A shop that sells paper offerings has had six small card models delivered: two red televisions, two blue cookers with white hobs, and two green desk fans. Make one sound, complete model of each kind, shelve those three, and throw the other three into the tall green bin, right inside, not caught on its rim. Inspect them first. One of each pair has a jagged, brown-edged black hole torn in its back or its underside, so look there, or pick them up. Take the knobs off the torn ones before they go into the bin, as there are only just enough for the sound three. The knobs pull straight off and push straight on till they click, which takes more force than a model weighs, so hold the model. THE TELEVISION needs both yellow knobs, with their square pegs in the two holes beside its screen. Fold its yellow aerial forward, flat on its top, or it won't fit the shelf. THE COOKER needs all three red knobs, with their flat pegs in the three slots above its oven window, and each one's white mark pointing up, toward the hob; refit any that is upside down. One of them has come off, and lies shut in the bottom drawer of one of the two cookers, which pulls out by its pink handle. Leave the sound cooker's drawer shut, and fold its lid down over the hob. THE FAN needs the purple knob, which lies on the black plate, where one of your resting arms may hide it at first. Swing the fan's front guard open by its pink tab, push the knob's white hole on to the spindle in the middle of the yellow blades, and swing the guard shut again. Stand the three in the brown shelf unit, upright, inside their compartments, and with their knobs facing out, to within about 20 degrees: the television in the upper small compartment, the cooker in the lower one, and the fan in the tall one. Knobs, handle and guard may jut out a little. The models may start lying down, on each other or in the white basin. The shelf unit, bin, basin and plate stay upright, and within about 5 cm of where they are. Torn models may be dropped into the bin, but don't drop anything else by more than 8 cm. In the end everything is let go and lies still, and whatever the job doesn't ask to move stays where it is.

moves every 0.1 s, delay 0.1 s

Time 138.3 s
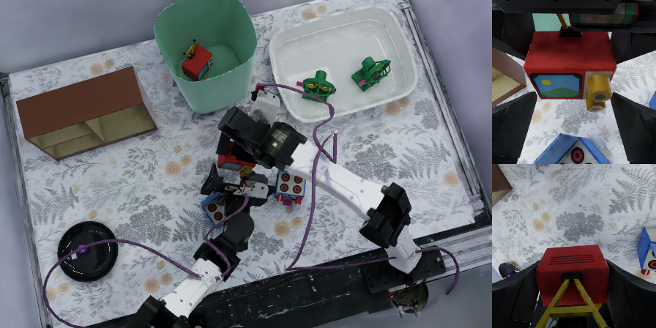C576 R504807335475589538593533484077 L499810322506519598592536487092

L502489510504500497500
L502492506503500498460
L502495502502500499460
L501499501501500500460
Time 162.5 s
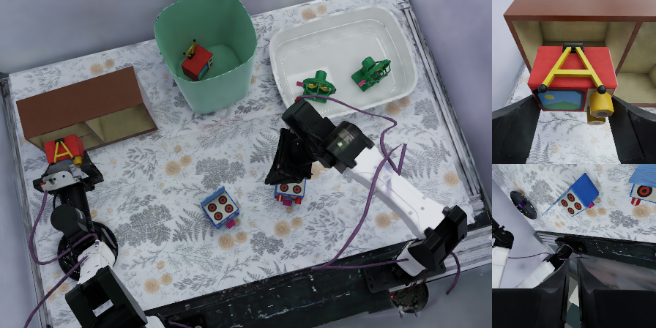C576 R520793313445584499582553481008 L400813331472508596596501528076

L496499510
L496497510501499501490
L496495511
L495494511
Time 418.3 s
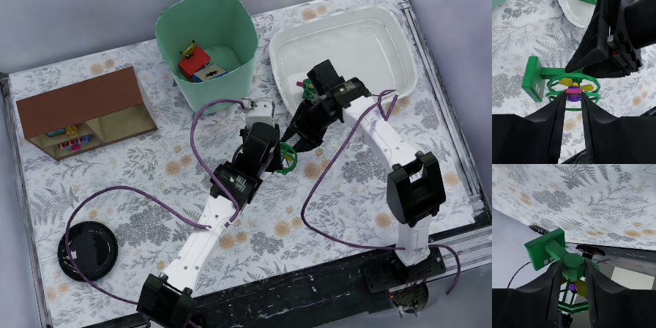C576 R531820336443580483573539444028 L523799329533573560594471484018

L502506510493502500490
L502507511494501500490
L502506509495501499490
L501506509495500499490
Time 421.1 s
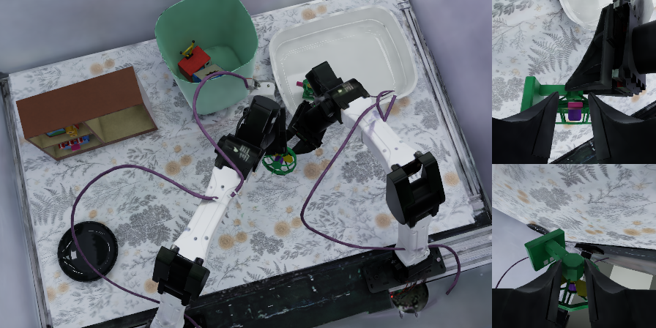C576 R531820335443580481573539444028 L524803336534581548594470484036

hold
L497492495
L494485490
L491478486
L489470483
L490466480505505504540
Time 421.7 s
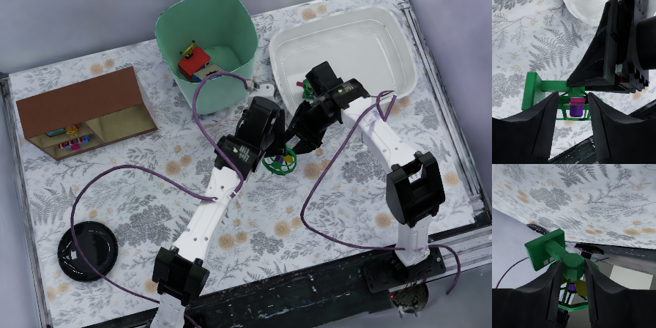C576 R531821335443580481573539444028 L523803334533582547594470485036

L492466479508511509540
L493474480510515514540
L494480482511518517518
L493485484511518518513
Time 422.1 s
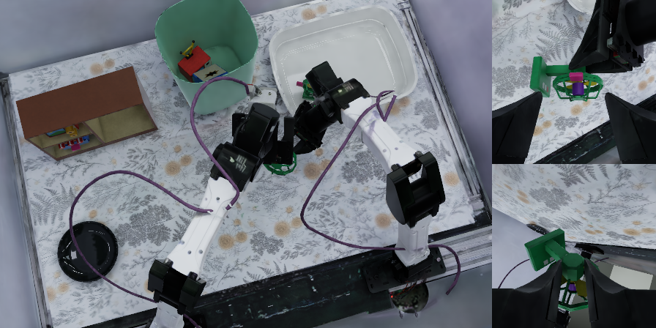C576 R531821335443580481573539444028 L521796328531582548595478476083

L490489487512518519505
L488493488511518519500
L488495490511518520500
L490495493512518520500
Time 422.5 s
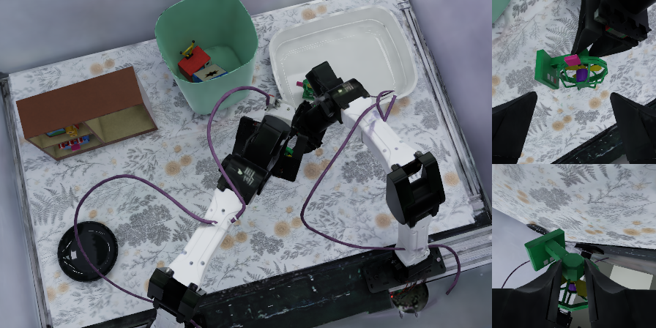C576 R531821335443580481573539444028 L519796323525583550590499457092

L491495494512518520500
L492495495513518519500
L494493497514518518500
L494493499515518517500
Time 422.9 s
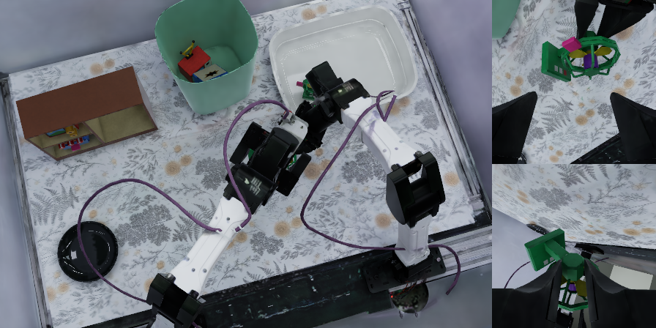C576 R531821335443580481573539444028 L517798320518584551581516444092

L494493501515518517500
L495494502515517517500
L495495502516517517500
L495497502516517517500
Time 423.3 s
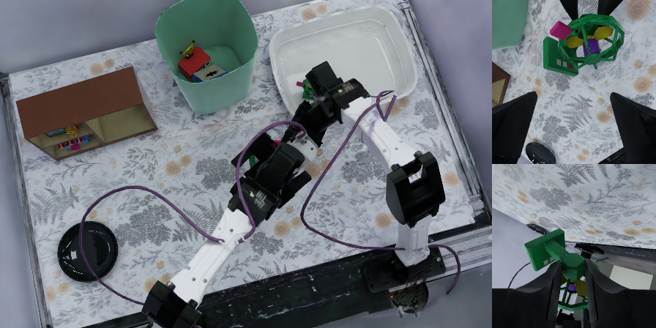C576 R531821335443580481573539444028 L514801317513583555566534433092

L495497502516517517500
L496497506516517517500
L497498509517517516500
L497502513517516516500
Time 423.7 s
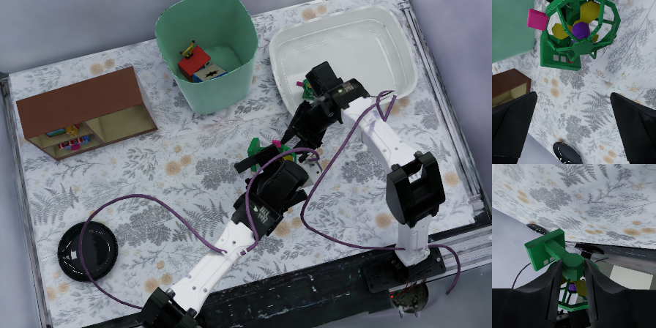C576 R531821335443580481573539444028 L512805315508579561543552426092

L498504515517515515500
L500499517515512511500
L502495518514509507500
L503491518513507504500
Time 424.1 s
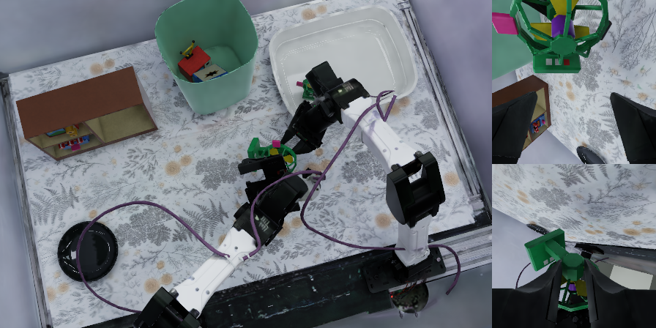C576 R531820335443580481573539444028 L510810316505575566525562426092

L504492516512506503500
L503494514511505503500
L503495513510505503500
L502495512509505503500
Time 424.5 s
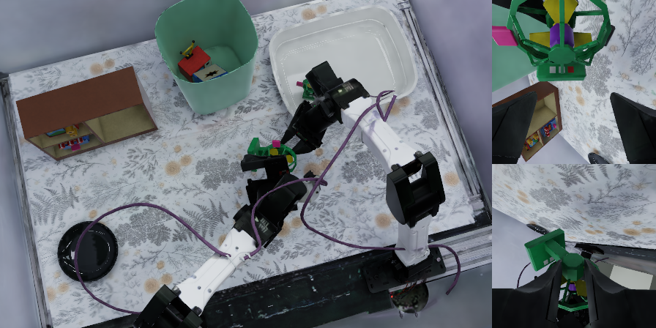C576 R531820335443580481573539444028 L510812319505571570518568429092

L502495511508504502500
L502494510507503501500
L503492508506502500500
L503492507505501499500
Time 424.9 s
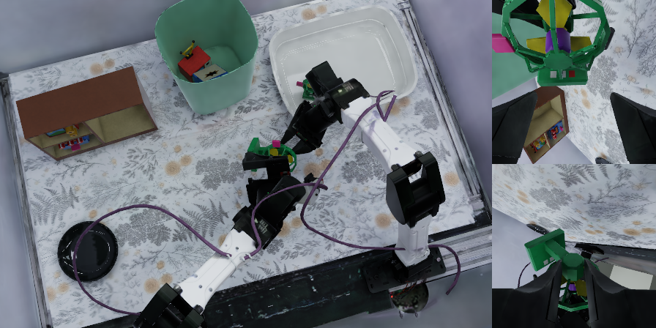C576 R531820335443580481573539444028 L511813320506569572512571431092

L502492505505500499500
L502493505504500499500
L501494504504500499500
L501494504503500498500
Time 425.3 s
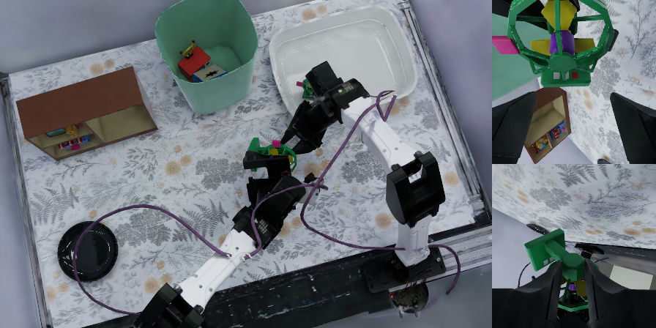C576 R531820335443580481573539444028 L511812321506567574512573433092

L501495503
L501496501
L501496500
L500497500
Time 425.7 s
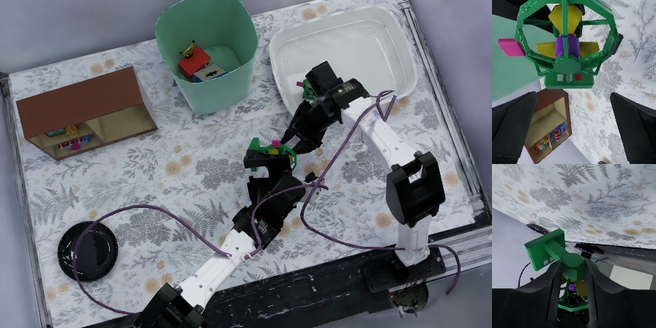C576 R531820335443580481573539444028 L511811322507566575513574434092

L500498500
hold
hold
hold
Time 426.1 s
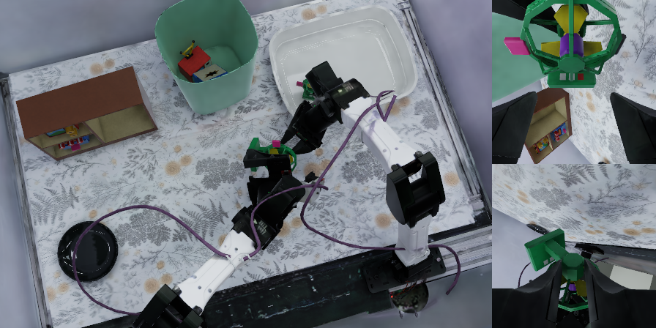C576 R531820335443580481573539444028 L511810322508565575513574434092

L500503502
L500504505
L501508510501501500500
L501511514
L501514517501501499500
L499518515
L499522514
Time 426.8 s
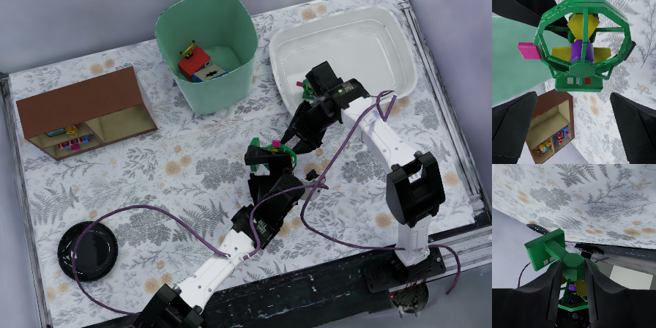C576 R531820335443580481573539444028 L512809325509562578513577437092

L499523512497501500500
L500523512497501500500
L499521511
L500521511
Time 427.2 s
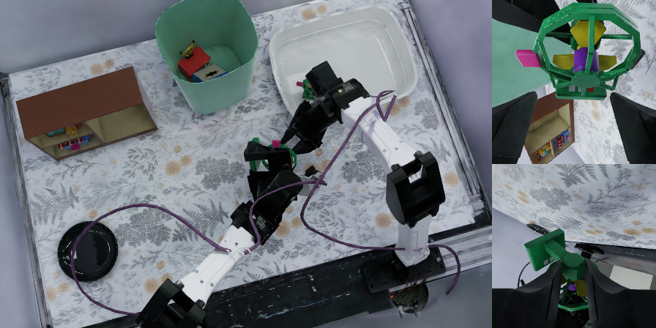C576 R531820335443580481573539444028 L512811327510561578514577438092

L500521510497501501500
L500519509
L499517508
L499516506
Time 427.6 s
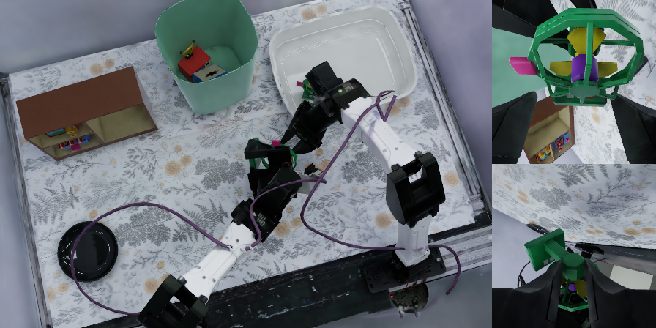C576 R531820335443580481573539444028 L513812329510561578513577438092

L499516506
L499516505
L499516505497500500500
L498515504497500500460
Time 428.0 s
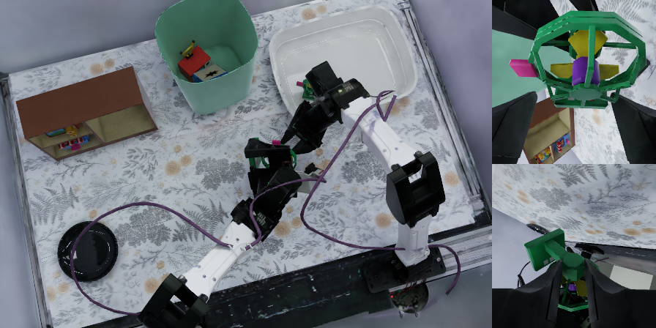C576 R531820335443580481573539444028 L513814330510562578513577437092

L499509502498500500460
L500502501500501500460
L501500500500500500460
L500499500500500500460
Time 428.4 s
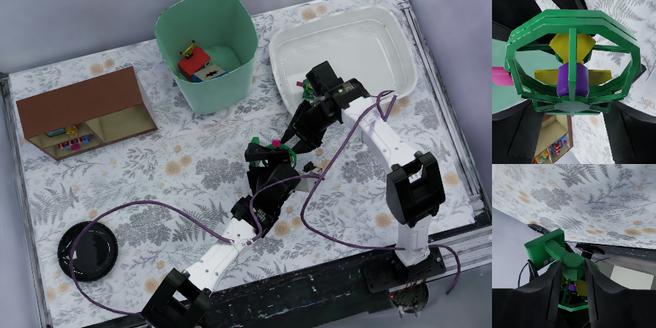C576 R531820335443580482573539444028 L512816330510563577513576436066

L500499500500500500460
R500500500500499500524
R500500500500499500525
R500500500500499500524
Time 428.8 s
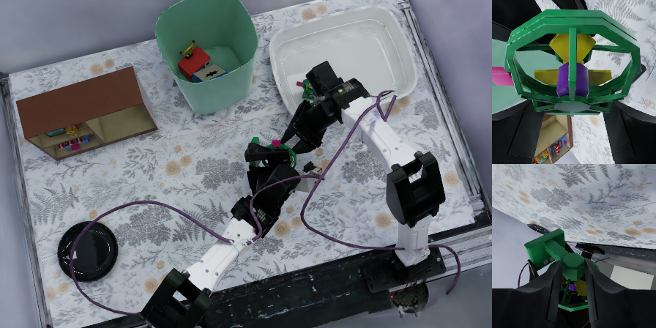C576 R530820335442580482573540444048 L512816330511564576513575435066

R501503499
R502504498
R502504499
R501504499
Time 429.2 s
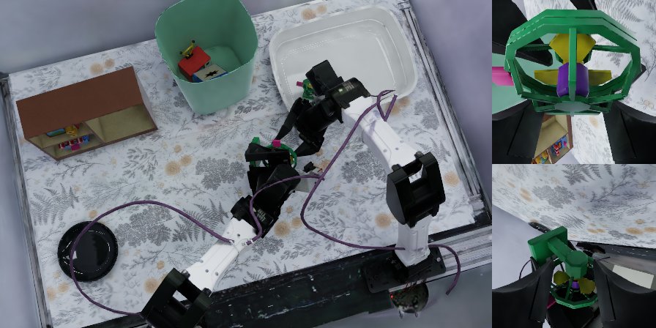C576 R530819335442579482573540444051 L512816330511564576513575435066

R501504499
R501504499
R501504500
R501504500
R501504500
R501504500
R501504499
R501504500
R501503499
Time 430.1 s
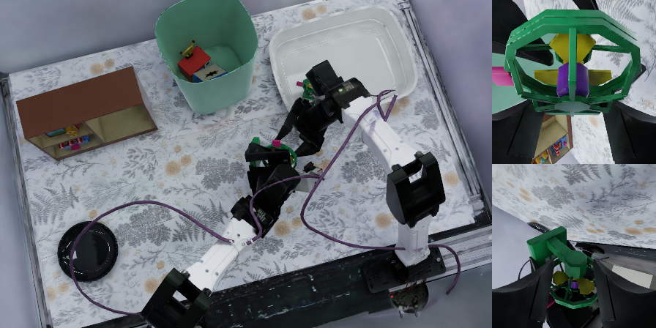C576 R530819335442580482573540445051 L512816330511564576513575435066

R500503499
R500503499
R500503499
R500502499
R500502499
R500502499
R500502499
R500502499
R500502499
hold
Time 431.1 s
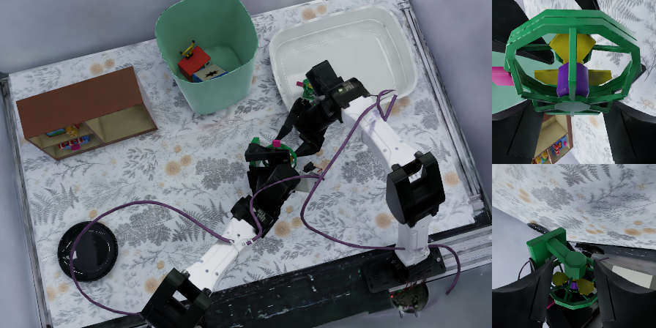C576 R530820335443580482573540445051 L512816330511564576513575435066

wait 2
R502496501
R505493501
R509487503
R512481505
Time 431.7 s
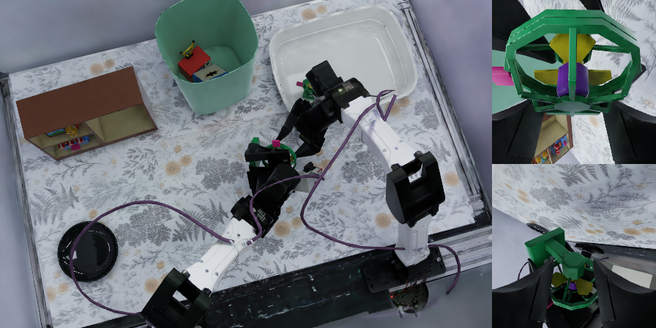C576 R531820334443580480574538444051 L512816330510564576513575435066

R514475509
R514470512503501502500
R519475522508500503500
R525482530512500504500
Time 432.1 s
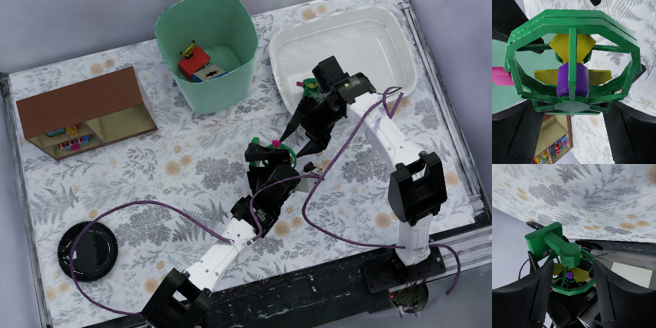C576 R535816336444580480573538444051 L512816330510564576513575435066

R528487536515500504500
R531490541517500504500 L491503496502497496490
R530490543520499505500 L481506491504494492490
R527490543520498505500 L474509487505492489490
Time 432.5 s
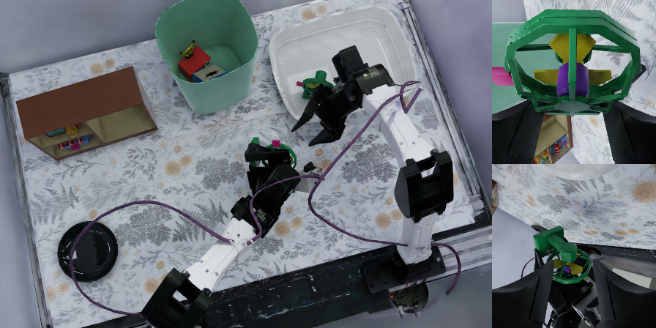C576 R544815344442580489572544446051 L511818330510564577513575436066

R527492546522498505500 L468507488506489485490
R527492549523498505500 L471498495509488482490
R526492548523498505500 L476493500511488480490
R527491550524498505500 L477495501511489480490
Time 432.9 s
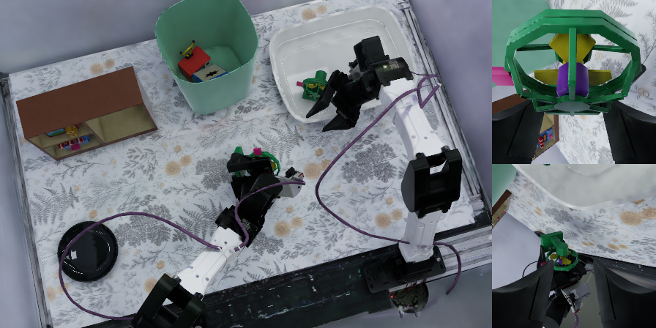C576 R554815354440580499570553452051 L500822326507561579526575439066

R528491551525498505500 L477497502511489480490
R526490550525497505500 L478498502510490480490
R525491552526497506500 L478498503510490479490
R524492553527497507500 L479497504511490478490
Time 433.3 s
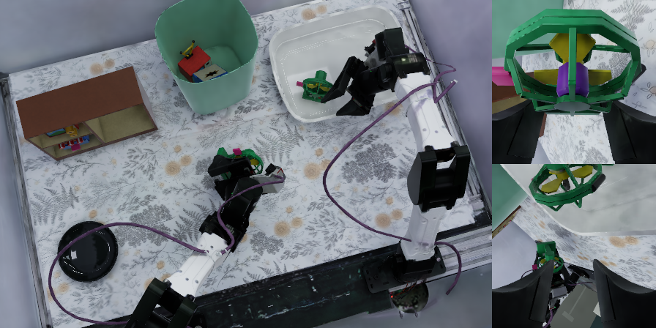C576 R562816364439579510570559459051 L492824326504556583541575447066

R520492550526497507500 L482496504511491479490
R516497550526496507500 L478497504511490478490
R511502549527496507500 L474498505512489477490
R501506541523496506500 L469498505514487475490
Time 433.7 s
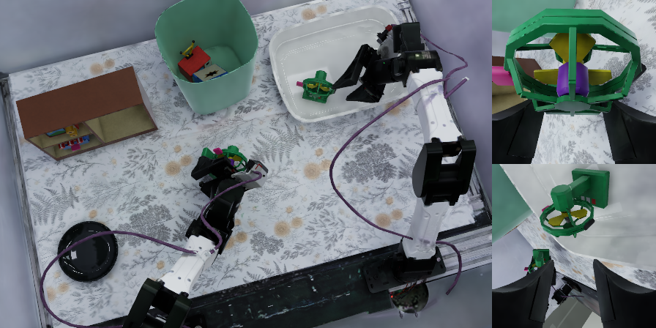C576 R569819375437574521568567470051 L483827327501551586557570457066

R496509531518496505500 L467498505515486474490
R495504521513497504500 L469497505515486473490
R495498516510498503500 L470496506516487473490
R496493512509498503500 L470498506516488473490
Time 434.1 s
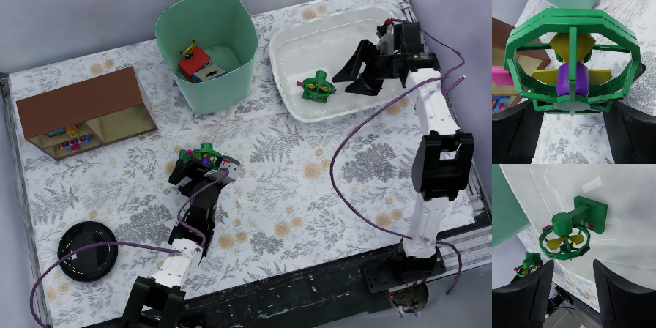C576 R569824381435571528567571478051 L468829329493543590577560478066

R496490511508498503500 L469501505516488474490
R497490509507498503500 L469505504515488474490
R496490508507498503500 L469508503514488475490
R497491508506498502500 L469507503514489475490
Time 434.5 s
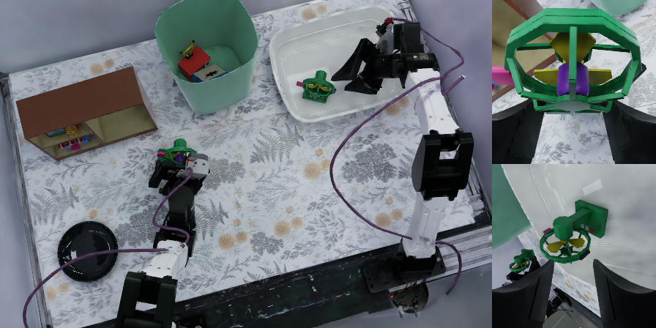C576 R569824383434569529567572480052 L457830330486536592589546496066

R498493506505498502500 L469505503515489475490
R499494503503499501500 L469505502515489476490
R499495502 L472504501515490477490
R500496502 L483502500513494482490
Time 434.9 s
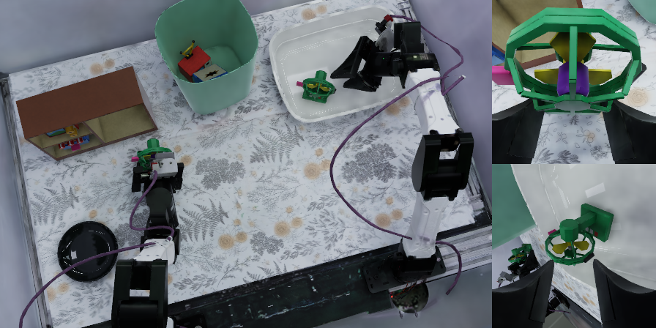C576 R568822384432567531566574484052 L444834331477530592595527515066

R500497501 L488501500512496484490
R500497501 L491500499511497486490
R500497501 L491501499510497487490
R500497501 L491502497508497488490
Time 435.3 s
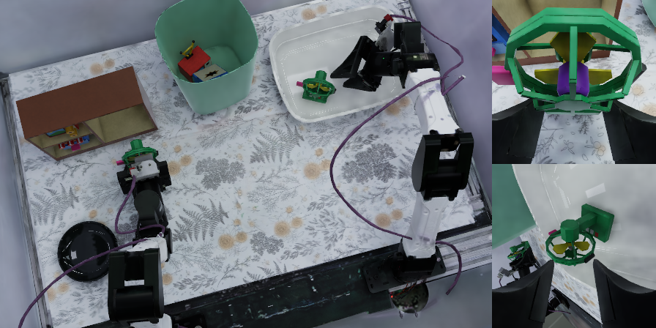C576 R568822384432567531566574484052 L438835332472526592596513526066

R500497501 L495502497507499490490
R500497501 L500501497506501492490
R500497501 L502501500505502494490
R501498500 L504502503504503496490
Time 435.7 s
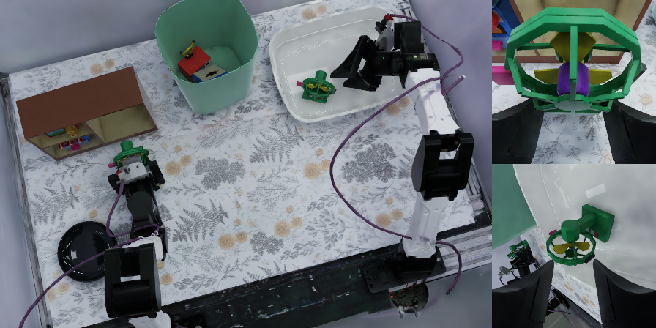C576 R568822384432567531566574485052 L434836333469524592595505531066

L504502505503503497490
L503501508503503498490
L503496509504503498490
L503494508505503498490
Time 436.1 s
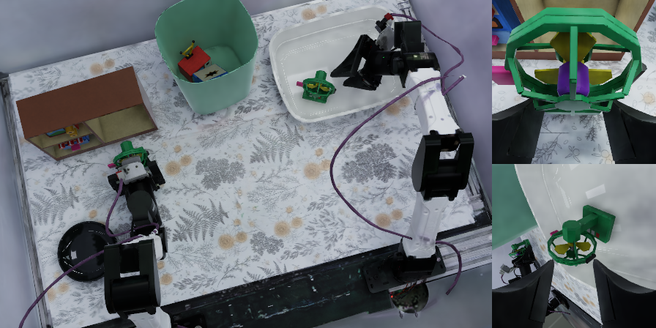C576 R568822385432566532566574485052 L434838333469526592595504531066

L504495504504503498490
L505497502503503498490
L505497502504503498490
L505497502504503498490
